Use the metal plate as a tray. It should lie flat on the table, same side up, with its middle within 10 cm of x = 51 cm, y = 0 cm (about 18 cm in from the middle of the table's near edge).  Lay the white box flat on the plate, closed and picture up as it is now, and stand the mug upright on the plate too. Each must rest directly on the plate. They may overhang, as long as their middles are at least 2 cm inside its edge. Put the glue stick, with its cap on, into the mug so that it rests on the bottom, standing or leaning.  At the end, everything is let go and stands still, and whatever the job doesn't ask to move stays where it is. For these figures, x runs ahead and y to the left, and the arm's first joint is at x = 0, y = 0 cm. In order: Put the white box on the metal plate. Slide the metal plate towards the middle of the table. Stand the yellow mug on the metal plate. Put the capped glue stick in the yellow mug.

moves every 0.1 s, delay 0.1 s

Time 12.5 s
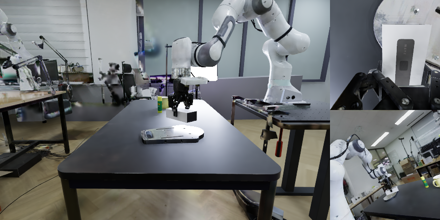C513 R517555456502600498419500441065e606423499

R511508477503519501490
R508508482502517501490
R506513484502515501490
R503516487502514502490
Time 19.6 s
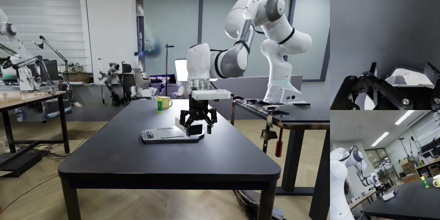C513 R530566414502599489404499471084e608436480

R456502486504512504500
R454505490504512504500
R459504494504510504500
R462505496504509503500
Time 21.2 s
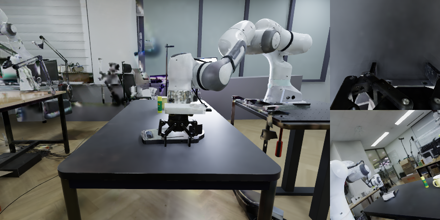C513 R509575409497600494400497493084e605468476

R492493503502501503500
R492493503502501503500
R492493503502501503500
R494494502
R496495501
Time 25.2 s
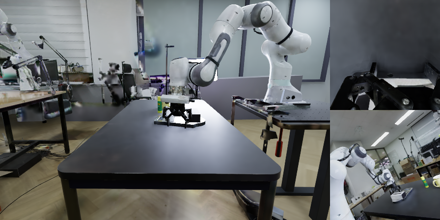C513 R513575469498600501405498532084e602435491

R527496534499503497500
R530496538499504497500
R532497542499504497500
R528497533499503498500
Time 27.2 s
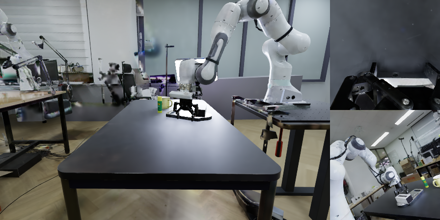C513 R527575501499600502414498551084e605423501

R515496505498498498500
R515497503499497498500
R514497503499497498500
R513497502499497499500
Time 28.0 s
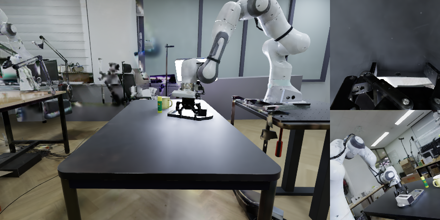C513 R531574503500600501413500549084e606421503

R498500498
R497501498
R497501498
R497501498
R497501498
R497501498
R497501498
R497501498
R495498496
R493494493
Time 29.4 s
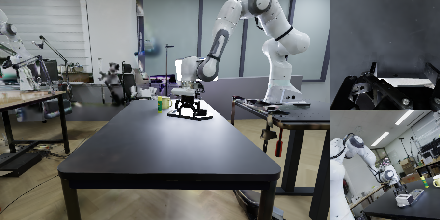C513 R529570501498600499413499549084e607419504

R506452506501494497463
R505450512502488497463
R498450524502482498466
R493451535502477498475
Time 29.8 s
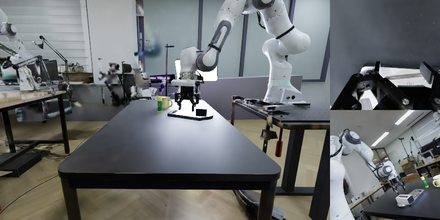C513 R527556502498600499409499541063e613411506

R489459542502477498484
R487466545501478497494
R487474539501481497500
R484480537501481497500
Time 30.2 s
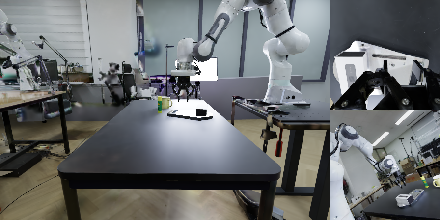C513 R523545513498600499403498522047e616406511

R482483535502480498500
R482486531501481498500
R480488533501481498500
R479490536501481497500
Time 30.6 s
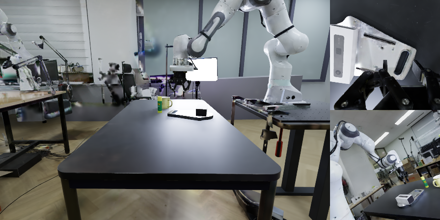C513 R518540523498600499400498504047e616406516

R479493535501482497500
R477496537502481497500
R475498538502480498500
R476500535502482498500
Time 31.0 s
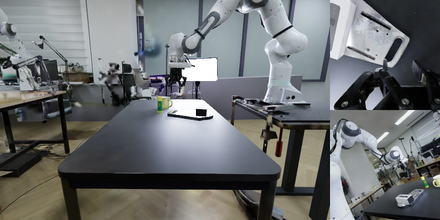C513 R512535534498600499401498486047e614407521

R475501537501482497500
R474502539501481497500
R474503536501482497500
R473504538502481497500
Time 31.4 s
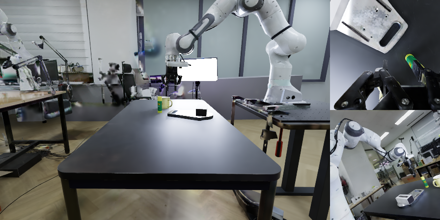C513 R505533546498600499406498466047e610412527

R472505539502480497500
R474506536502482497500
R473507538501482498500
R472509540501481498500
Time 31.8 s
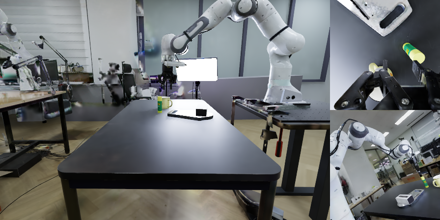C513 R500533556498600499413498451047e607417531

R474509537501482497500
R473512538501481497500
R473513536502482497500
R476513530502485498500
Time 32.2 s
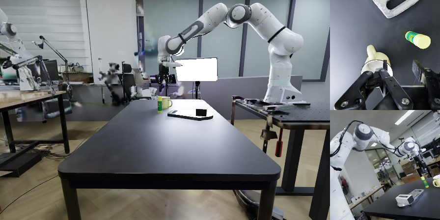C513 R493534568499600499424498435047e602425538

R479516526502486498500
R482517522502488498500
R484516519502489498500
R487517514501492498500
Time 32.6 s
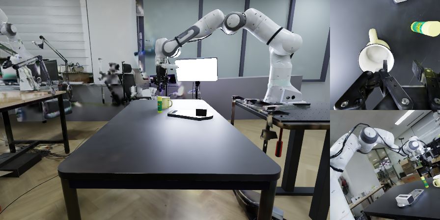C513 R488536574498600499431498427047e599432541

R490517510501494498500
R493516507501496498500
R495514505502497497500
R497514503502498497500
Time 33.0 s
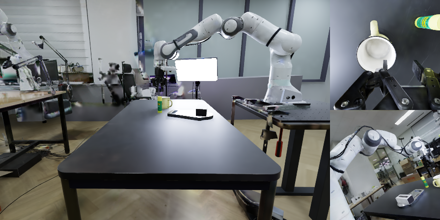C513 R486540577498600498435497424047e597438543

R498513502502498497500
R498514502502499498500
R499512502502499498500
R499509501502499498500
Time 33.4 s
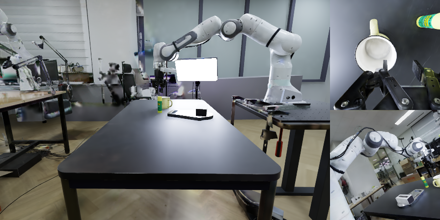C513 R486543577499600498435498424047e596441544

R499506502
R498505502
R498505502
R499505502
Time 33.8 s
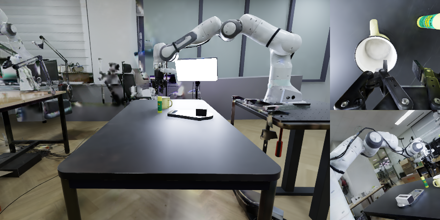C513 R486543578499600498435498424047e596442544

R499505501
R500504500
hold
hold
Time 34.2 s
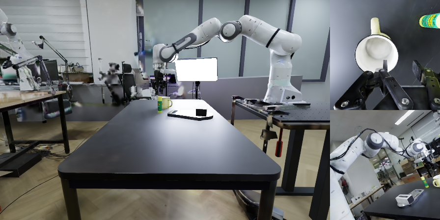C513 R485545578500600500436500423047e596443544

hold
R500498499
hold
hold
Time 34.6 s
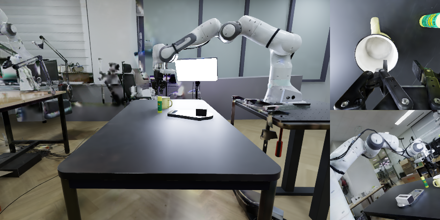C513 R485545578500600500437500423047e595444544

hold
hold
hold
hold
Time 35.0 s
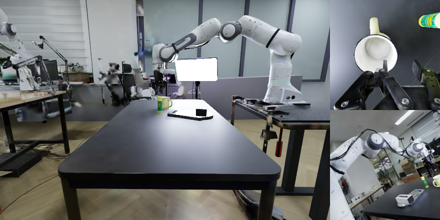C513 R485544578500600500436500423047e595444544

hold
R501511500
R501519499
R501522499
R499523500
R497521501
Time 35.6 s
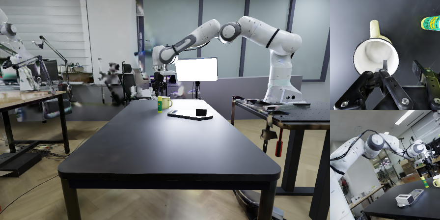C513 R487549577502600499436501423047e595446544

R495517502
R494514502
R494510502
R494509502
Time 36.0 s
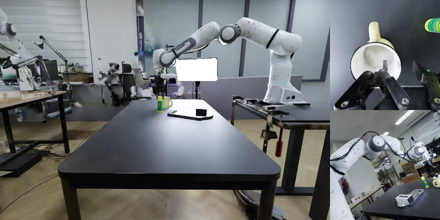C513 R487553577503600499436501423047e594448544

R496509501
R497509501
R498510500
R498508500
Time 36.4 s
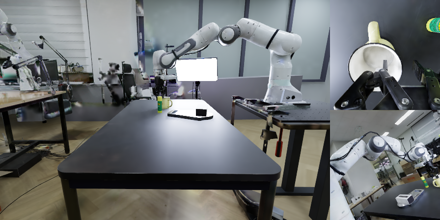C513 R487555577502600500436501423047e594449544

R498505500
R498503501
R498502501
R498502501
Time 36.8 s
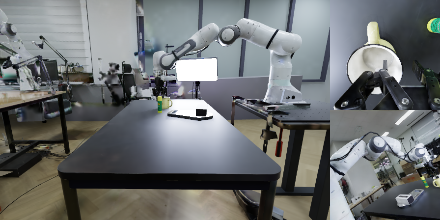C513 R487557577502600500436501423047e594449544

R498502501
R499502501
hold
hold
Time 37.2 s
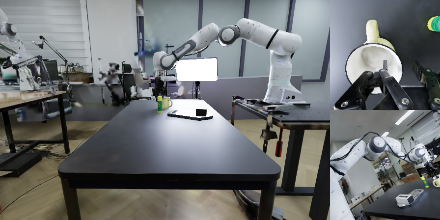C513 R486557577501600500436500423047e594449544

hold
R501498500
R501498500
R501498499
R501498499500500500460
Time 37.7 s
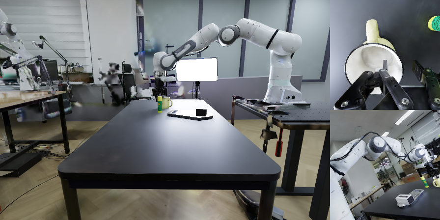C513 R486558577500600500436500423047e594449544

R501498499500500500460
R501498499500500500460
R501498499500500500464
R501498499499500500473
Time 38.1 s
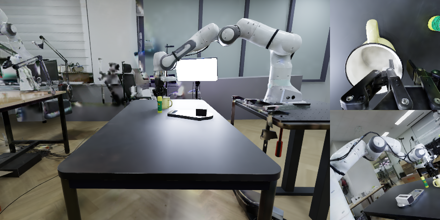C513 R487557577500600500436500423017e594449544

R501498499499500500482
R500492499499500500491
R500486498499500500493
R499471498499500500493
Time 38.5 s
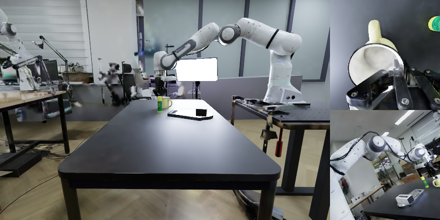C513 R487557577500600501436501423006e594448544

R499457499499500500493
R500462498
R503472498
R504485498
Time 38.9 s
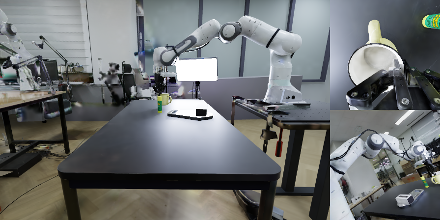C513 R486549578499600501436500423006e595444543

R504494498
R503497498
R502496498
R501494499
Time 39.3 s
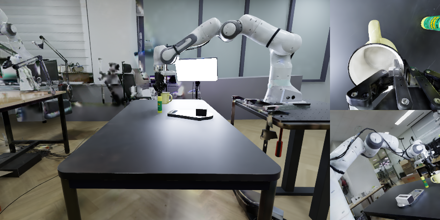C513 R487547577500600500436500423006e596442543

R500494499
R499495500
R499497500
hold
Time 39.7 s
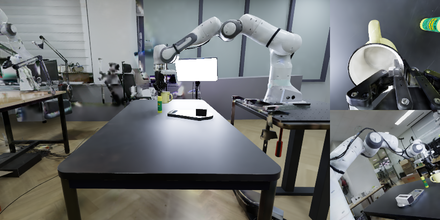C513 R487546577500600500436500423006e596442543

R498501501
R499502501
R498502501
R498502501
R498502501
R498502501
R498502501
R498502501
R501490496500502500493
R504478490500506500493
R512474478500509500493
R520472467500512500493
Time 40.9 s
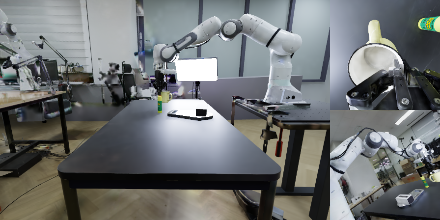C513 R486544576500600499435499424006e596440543

R528475461501513499493
R533482458501513499493
R537488457501514499493
R538493458501514500493
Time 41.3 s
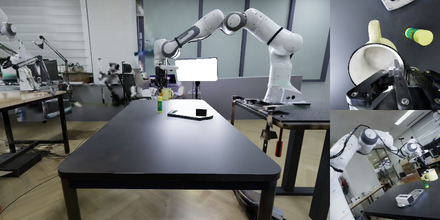C513 R489538565501600499427500431006e599431538

R540497458501514500493
R540499458502514501493
R540500459502514501493
R539501459501514501493
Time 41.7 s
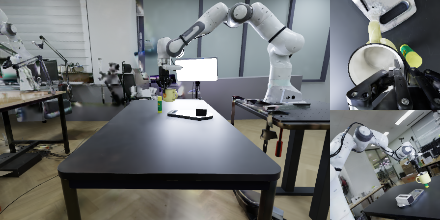C513 R497539553501600499420500440006e603422532

R539503458501514501493
R538504460501514501493
R537507460501514501493
R536509461501514501493
